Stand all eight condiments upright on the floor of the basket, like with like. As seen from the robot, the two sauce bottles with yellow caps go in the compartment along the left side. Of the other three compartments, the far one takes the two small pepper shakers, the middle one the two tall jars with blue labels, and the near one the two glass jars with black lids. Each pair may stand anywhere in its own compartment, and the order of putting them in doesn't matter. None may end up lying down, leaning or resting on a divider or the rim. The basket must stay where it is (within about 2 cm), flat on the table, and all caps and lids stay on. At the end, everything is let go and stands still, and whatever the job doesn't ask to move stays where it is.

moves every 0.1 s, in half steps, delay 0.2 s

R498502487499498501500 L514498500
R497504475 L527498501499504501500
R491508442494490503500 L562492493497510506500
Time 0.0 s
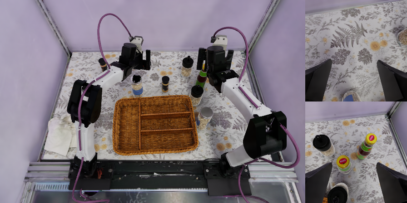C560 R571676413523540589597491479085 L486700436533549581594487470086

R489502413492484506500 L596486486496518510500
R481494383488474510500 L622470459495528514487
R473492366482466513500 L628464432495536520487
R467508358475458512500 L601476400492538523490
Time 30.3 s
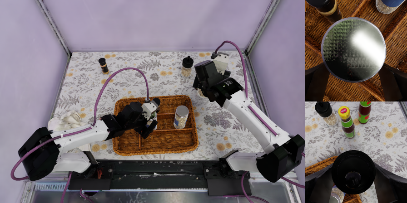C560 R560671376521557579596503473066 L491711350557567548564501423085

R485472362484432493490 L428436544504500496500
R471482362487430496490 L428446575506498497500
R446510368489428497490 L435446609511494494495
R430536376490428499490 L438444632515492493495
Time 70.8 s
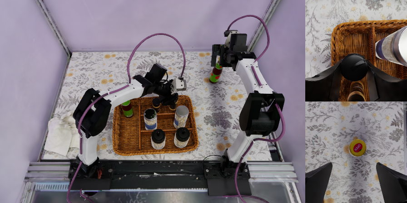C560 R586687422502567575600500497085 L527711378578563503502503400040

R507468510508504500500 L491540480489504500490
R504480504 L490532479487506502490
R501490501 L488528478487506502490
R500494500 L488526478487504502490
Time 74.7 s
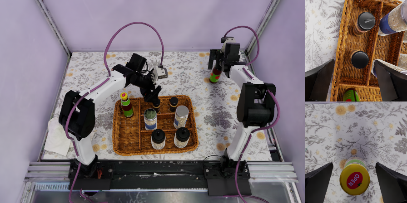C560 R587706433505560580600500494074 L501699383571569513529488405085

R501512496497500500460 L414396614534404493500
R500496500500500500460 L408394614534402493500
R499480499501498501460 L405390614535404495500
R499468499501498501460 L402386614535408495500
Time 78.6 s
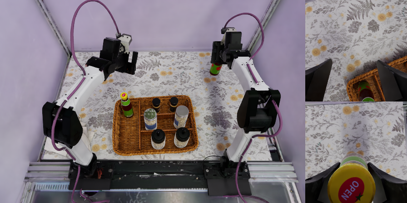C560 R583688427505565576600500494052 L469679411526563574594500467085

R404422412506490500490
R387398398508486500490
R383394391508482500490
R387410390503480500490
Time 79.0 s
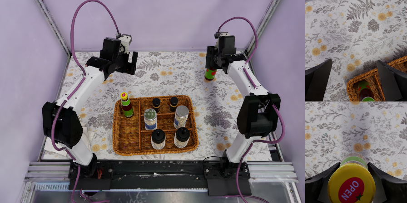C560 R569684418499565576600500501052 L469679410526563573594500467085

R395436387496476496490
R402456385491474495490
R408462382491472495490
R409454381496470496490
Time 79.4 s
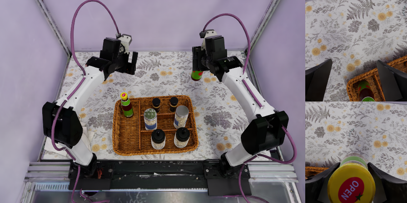C560 R546671401484563576598501520052 L469679410525563573594500467085

R413448376498466496490
R416448376500466497490
R418454378500464497490
R421456380500464497490
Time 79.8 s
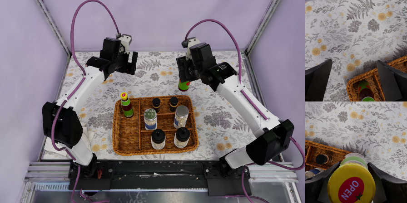C560 R529666383468564570591501541052 L469679410525563573594500467085

R422456382503462497490
R422454382504462498490
R422454382506462500490
R422456385504464501490
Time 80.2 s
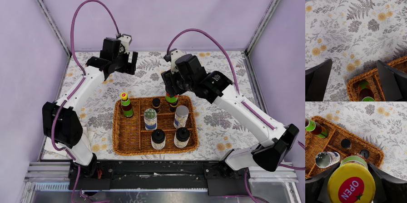C560 R515664366454565561580501560052 L469679410525563573594500467085

R419464390504464501490
R417472393503464500490
R407494403503466500490
R397514411503466497490
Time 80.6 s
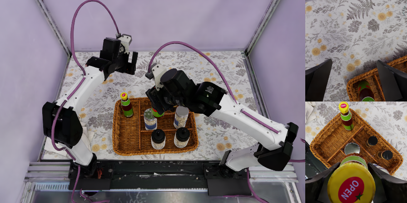C560 R500660346439563548563501578052 L469679410525563573594500467085

R391548429503468497490
R381562445503468500490
R385578473504470504490
R391596487504468504490
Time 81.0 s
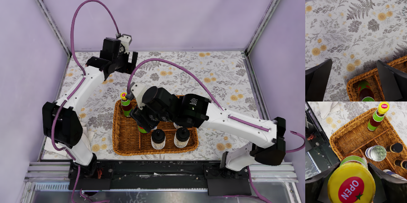C560 R485666332433565535547501588052 L469679410525563573594500467085

R410594502506472503490
R424582508504474504490
R442550509506480508490
R455524510507484510490
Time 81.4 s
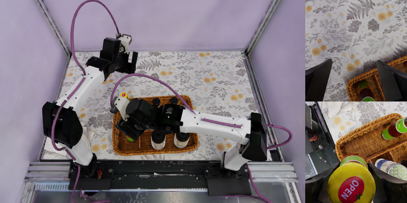C560 R472684331431567526536501593052 L469679410525563573594500467085

R469504509506488508490
R479496510506492506490
R482506510504494507490
R483514509504496507490
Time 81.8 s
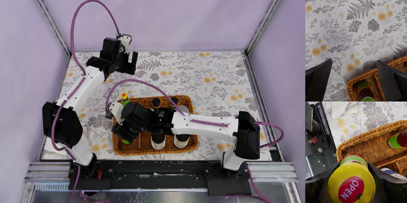C560 R467687331427565522530501595052 L469679410525563573594500467085

R483544509504496507490
R487568507504498504490
R490588507
R490594507
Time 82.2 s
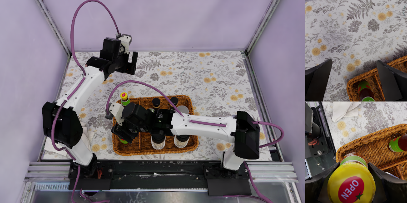C560 R467694331425563522530501596052 L469679410525563573594500467085

R487580507
R485564507504498504490
R485540507504498504490
R487528507504498504490
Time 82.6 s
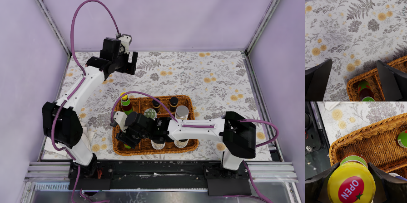C560 R468708331428565522530501595052 L469679410525563573594500467085

R493522504
R499520504
R501522501
R503522503501498493490
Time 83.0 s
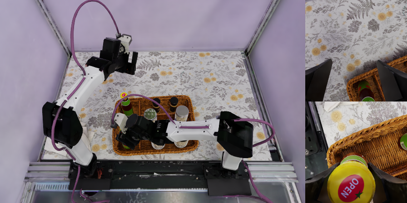C560 R466709331425562522530501596052 L469679410525563573594500467085

R504522501501498493490
R504522501501498493490
R504520501501498493490
R506520500501498493490
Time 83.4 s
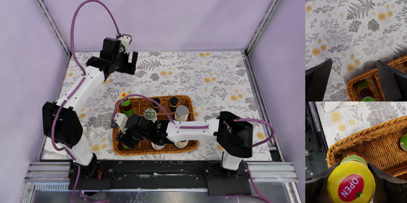C560 R466709331424561523529501596052 L469679410525563573594500467085

R508520500498498493490
R508520500498500493490
R510520498498500493490
R510518498498500493490
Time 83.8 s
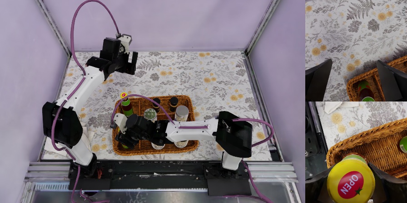C560 R465709332424561522528500596052 L469679410525563573594500467085

R511518500498500493490
R511518500498500493490
R510510498498502493535
R510504498498502493535
R511488500498502493532
R511460497
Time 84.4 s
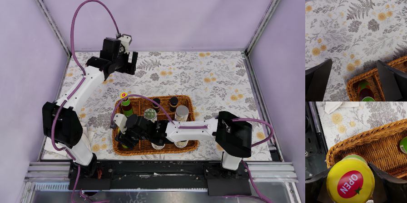C560 R465710332424562522528500596082 L469679410525563573594500467085

R513418498
R514378497
R525360494
R541354489502500507500
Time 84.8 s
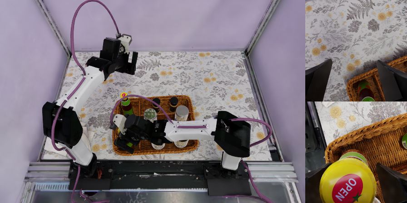C560 R466709331428566521528500596085 L469679410525563573594500467085

R579382478
R610410469
R646430457
R674446447
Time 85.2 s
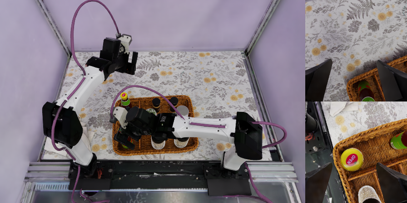C560 R472691330425562522528500596085 L469679410525563573594500467085

R680454447497500494500
R673458449497500494500
R647472455496500493500
R631490458494500489500
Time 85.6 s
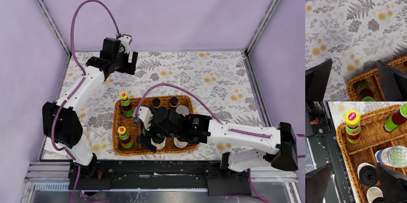C560 R496680324423559524529499596085 L469679410525563573594500467085

R598506466494500486500
R574516474494500486500
R550518482494500489500
R535518486496498490500
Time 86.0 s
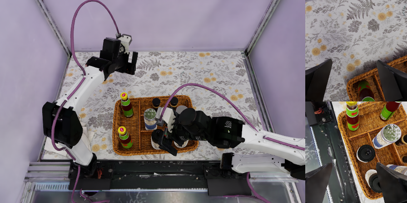C560 R510676320423559524529499596085 L469679410525563573594500467085

R525512488496498493500
R521508490
R518506490
R517504491
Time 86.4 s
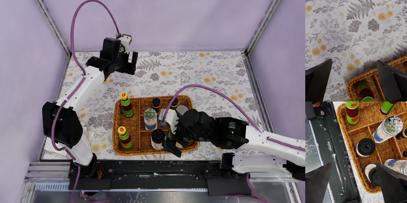C560 R512677319425562523529499596085 L469679410525563573594500467085

R514504491
R511502494
R506502497
hold
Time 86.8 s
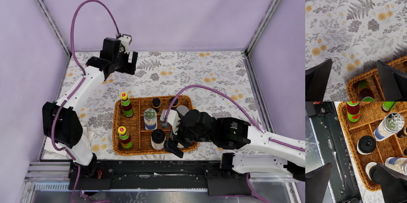C560 R514678318425563522528500596085 L469679410525563573594500467085

hold
hold
hold
hold
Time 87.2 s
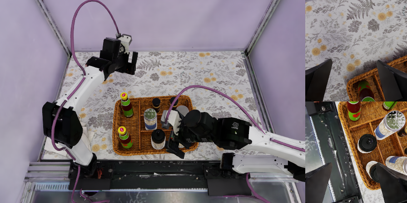C560 R515678318426563521528500596085 L469679410525563573594500467085

hold
hold
hold
hold
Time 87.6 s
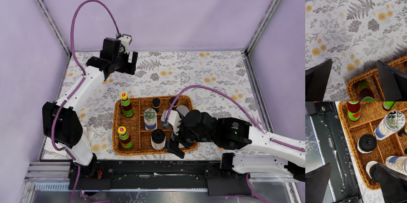C560 R515678318426563522528500596085 L469679410525563573594500467085

hold
hold
hold
hold
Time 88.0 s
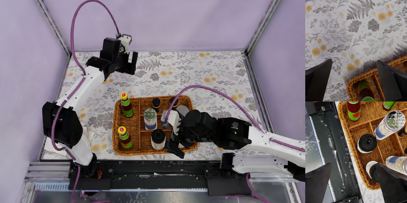C560 R515678318426564521528500596085 L469679410525563573594500467085

hold
hold
hold
hold
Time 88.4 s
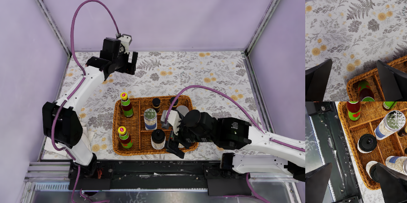C560 R515678318426564521528500596085 L469679410525563573594500467085

done
